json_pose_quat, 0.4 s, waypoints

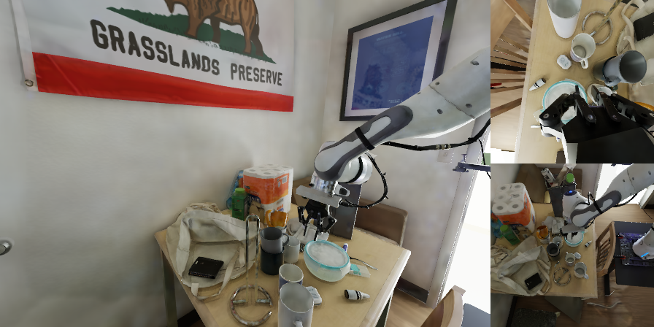R 589 16 172, 2 23 -97, 97 23 7, 35. Camera 262 582 563, 77 -60 -20, -61 -79 2
{"arm": {"position": [0.589, 0.016, 0.172], "rotation": [0.064, -0.612, -0.782, -0.097], "gripper": 0.035}}

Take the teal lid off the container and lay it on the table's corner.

{"arm": {"position": [0.508, -0.105, 0.142], "rotation": [0.001, -0.416, -0.909, -0.007]}}
